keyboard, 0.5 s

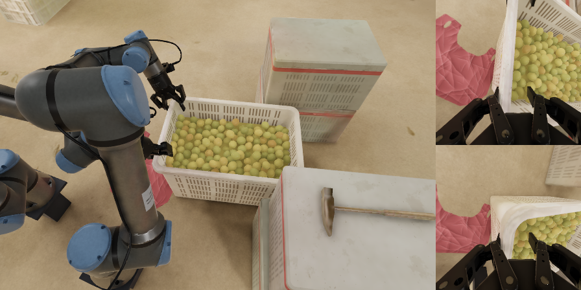R -165 791 726, 38 88 -28, 92 -40 0, 57. L -192 785 504, 37 87 32, 92 -39 0, 57. Camera 1073, 0 82 57, 100 0 0

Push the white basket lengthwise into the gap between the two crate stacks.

R> d3 s1 x1 L> d3 s2 x1
